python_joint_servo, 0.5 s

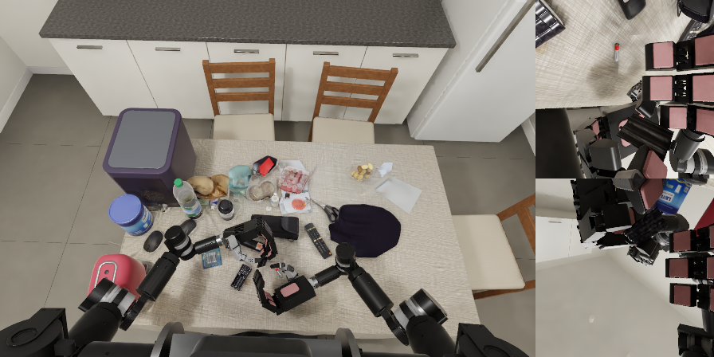R joints 129 -86 -140 -42 -59 -88 -57, 321 -12 172, 41 82 -41, -45 57 69, 60, tips -27 91 160, -22 152 178, -29 173 153, -25 194 127. L joints 50 87 126 40 40 57 67, 359 3 194, -60 -66 45, -41 74 53, 24, tips -19 -99 157, -25 -140 155, -40 -139 115, -40 -158 90. Camera 79 -17 1371, 47 1 -88, 3 -100 0
right.servo_j([2.250, -1.494, -2.437, -0.741, -1.027, -1.531, -0.995])
right.gripper.move(0.060)
right.move_thumb(-0.027, 0.091, 0.160)
right.move_index(-0.022, 0.152, 0.178)
right.move_middle(-0.029, 0.173, 0.153)
right.move_ring(-0.025, 0.194, 0.127)
left.servo_j([0.879, 1.513, 2.203, 0.690, 0.699, 0.996, 1.173])
left.gripper.move(0.024)
left.move_thumb(-0.019, -0.099, 0.157)
left.move_index(-0.025, -0.140, 0.155)
left.move_middle(-0.040, -0.139, 0.115)
left.move_ring(-0.040, -0.158, 0.090)

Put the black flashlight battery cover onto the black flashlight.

right.servo_j([2.259, -1.513, -2.437, -0.733, -1.029, -1.521, -0.986])
right.gripper.move(0.059)
right.move_thumb(-0.026, 0.092, 0.160)
right.move_index(-0.021, 0.153, 0.179)
right.move_ring(-0.024, 0.195, 0.128)
left.gripper.move(0.023)
left.move_middle(-0.041, -0.139, 0.115)
